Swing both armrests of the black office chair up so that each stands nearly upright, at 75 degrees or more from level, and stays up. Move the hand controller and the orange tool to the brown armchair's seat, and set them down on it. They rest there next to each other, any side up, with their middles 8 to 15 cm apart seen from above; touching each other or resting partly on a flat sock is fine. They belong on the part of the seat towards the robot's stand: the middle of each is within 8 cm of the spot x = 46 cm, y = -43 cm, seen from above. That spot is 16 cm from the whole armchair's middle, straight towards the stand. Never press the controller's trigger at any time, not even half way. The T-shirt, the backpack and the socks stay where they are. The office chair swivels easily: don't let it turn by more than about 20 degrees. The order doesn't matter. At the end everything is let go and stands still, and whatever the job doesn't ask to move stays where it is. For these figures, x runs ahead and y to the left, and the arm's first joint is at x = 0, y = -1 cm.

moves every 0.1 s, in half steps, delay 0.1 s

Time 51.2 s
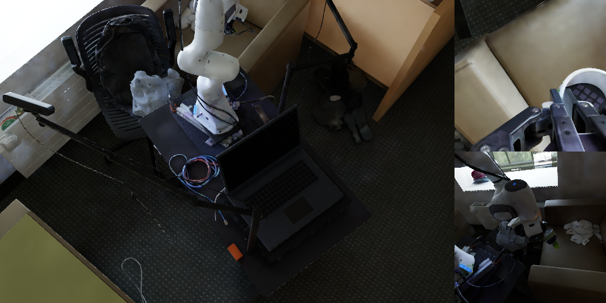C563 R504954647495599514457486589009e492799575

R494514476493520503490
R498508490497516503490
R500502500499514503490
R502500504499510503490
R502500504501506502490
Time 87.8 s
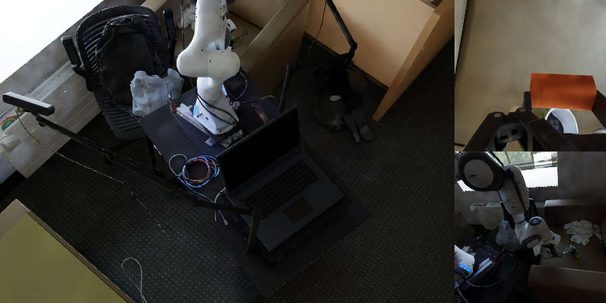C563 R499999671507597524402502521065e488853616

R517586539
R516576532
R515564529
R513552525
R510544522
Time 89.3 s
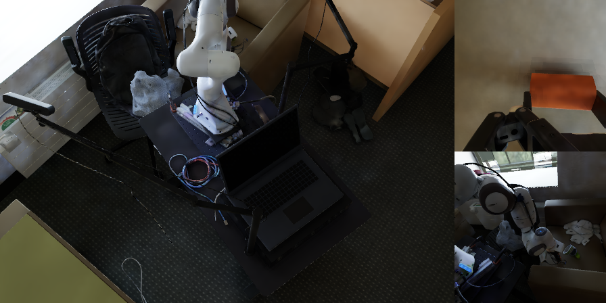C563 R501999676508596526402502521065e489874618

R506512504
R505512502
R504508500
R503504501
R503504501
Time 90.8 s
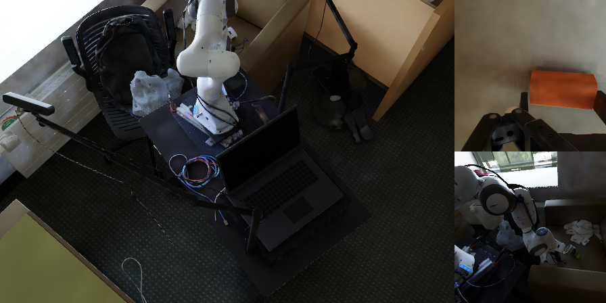C563 R502999677509596525402503521075e488875618

R494460492
R490430487
R488388483
R488354477
R488328472
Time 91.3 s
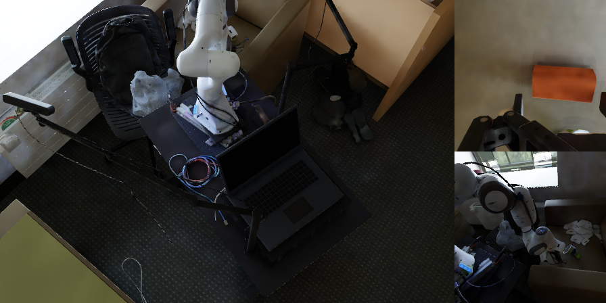C563 R502999678509596527402503521081e488869617

R487358471
R487354464
R487394460
R487426460494498502500
R489452464494498501500
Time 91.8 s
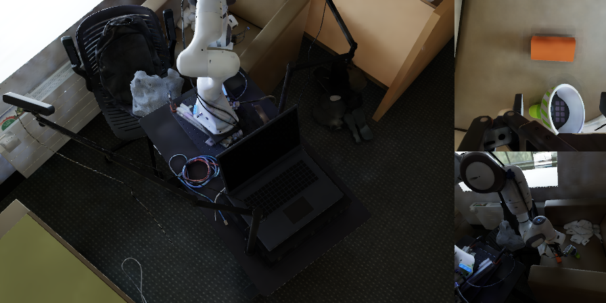C563 R502999678509596528402503522081e488852616

R488466468
R489472474
R489474479
R492474482
R494480485
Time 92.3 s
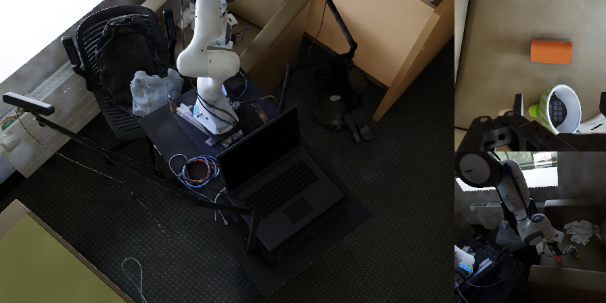C563 R501999675509596526402503521081e487848615

R497488488
R497496493
R498502496
R498506501
R500506504
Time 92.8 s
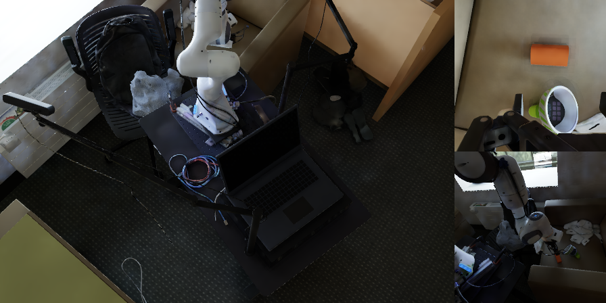C563 R501999673509596525402503521081e487845614

R501506506
R501506506
R501506506
R501506506
R501506506
R501506506
R502506506
R502506504
R502506504
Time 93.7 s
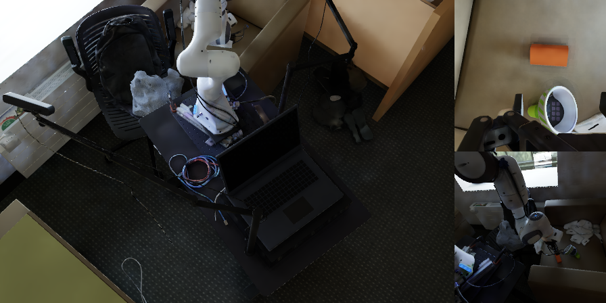C563 R501999674508596525402503521081e487845614

R501504502
hold
hold
hold
hold
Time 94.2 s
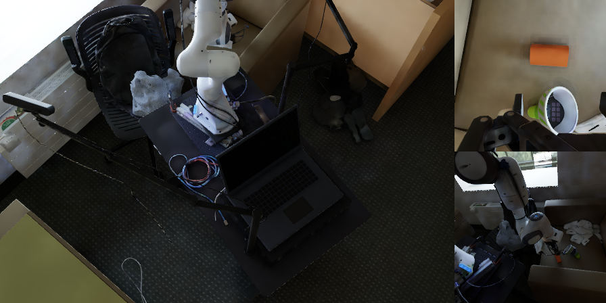C563 R501999674509596525402503520081e487846614

hold
hold
hold
hold
hold
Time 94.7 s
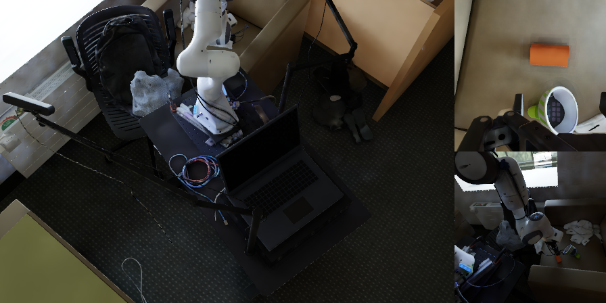C563 R501999674509596525402503521081e487846614

done
